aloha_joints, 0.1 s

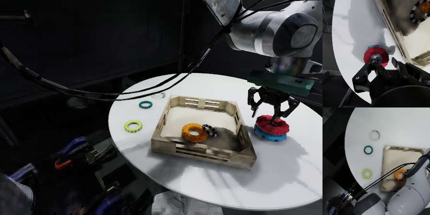R joints -16 56 -3 -68 1 123 -19, 724 -238 53, -1 0 -100, -3 100 0, 52. Camera 169 -328 361, 57 64 -52, 75 -66 0
[-0.287, 0.983, -0.051, -1.193, 0.018, 2.149, -0.335, 0.59]

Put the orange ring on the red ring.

[-0.287, 0.983, -0.051, -1.193, 0.018, 2.149, -0.335, 0.61]
